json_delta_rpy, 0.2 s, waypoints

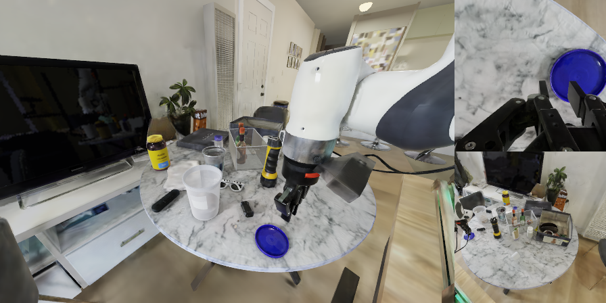R 325 257 83, -2 -1 -100, -1 100 -1, 28. Camera 227 547 391, 69 -57 -45, -64 -77 0

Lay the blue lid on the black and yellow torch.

{"arm": {"position": {"x": 5.6, "y": 5.1, "z": -2.6}, "rotation": {"roll": 0.2, "pitch": -0.7, "yaw": -0.7}}}
